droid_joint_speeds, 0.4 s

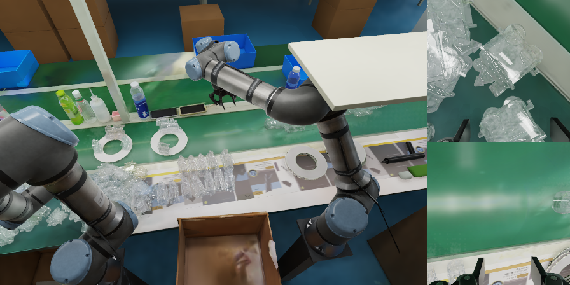R joints -52 -129 -53 -111 83 37, 610 -161 205, -24 -34 -91, 9 -94 33, 52. L joints -43 -96 -144 -19 90 1, 368 629 20, 14 14 -98, 72 -69 0, 85. Camera -221 47 960, 63 -10 -77, -16 -99 0

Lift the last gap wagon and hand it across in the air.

[0.00, 0.00, 0.00, 0.00, 0.00, 0.00, 0.41, 0.00, 0.00, 0.00, 0.00, 0.00, 0.00, 0.49]
